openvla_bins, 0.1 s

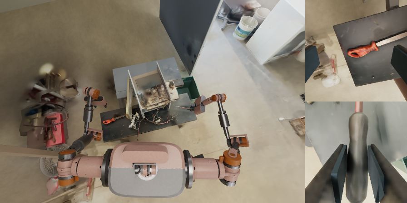R 349 68 1328, -34 32 88, 20 -89 40, 20. L -434 42 1240, 1 40 92, 100 1 -1, 78. Camera 1353, -1 -39 -92

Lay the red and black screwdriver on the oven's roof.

121 134 109 126 131 138 24 128 128 128 128 128 128 255
